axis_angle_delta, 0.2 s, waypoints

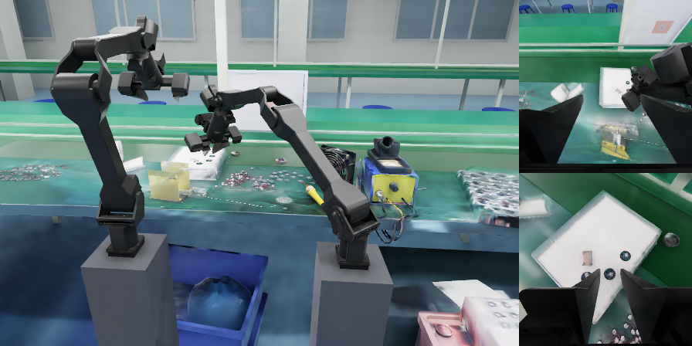R 475 159 71, 45 37 -81, 65 -76 1, 30. L 352 261 273, 74 3 -67, 3 -100 -1, 86. Camera -655 -105 462, 92 8 -38, 8 -100 0

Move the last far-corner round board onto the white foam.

right position: 0.0 0.0 1.1; rotation: 0.51 -0.86 0.00 0.6; gripper: 3.1
left position: 0.0 0.0 0.0; rotation: -0.17 -0.84 0.52 0.1
